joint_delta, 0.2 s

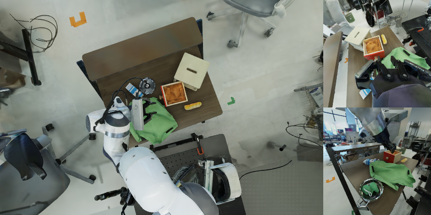R joints 12 36 14 -106 -56 106 -15, 569 77 142, 6 -75 -66, -96 15 -25, 45. Camera 501 54 1126, 6 -2 -100, -22 -98 0

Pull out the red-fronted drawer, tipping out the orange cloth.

R513552491550462506470501
